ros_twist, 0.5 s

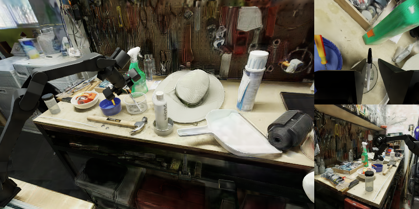R 508 -266 89, 59 -4 -80, 55 -71 44, 22. Camera -101 -617 452, 79 26 -56, 27 -96 -8

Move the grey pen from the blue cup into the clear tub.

twist: {linear: {x: -0.004, y: -0.001, z: 0.008}, angular: {x: 0.00, y: 0.00, z: 0.00}}
gripper: {position: 0.019}
